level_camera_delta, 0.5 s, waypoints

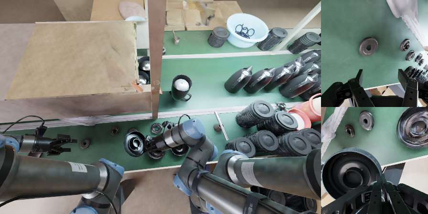R -38 695 70, -63 76 -17, 73 49 -49, 3. L -461 796 98, 64 77 7, 61 -56 56, 71. Camera 896, 5 91 40, 100 -5 0

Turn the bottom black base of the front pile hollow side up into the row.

R460629485520496425497 L500500500500500500501
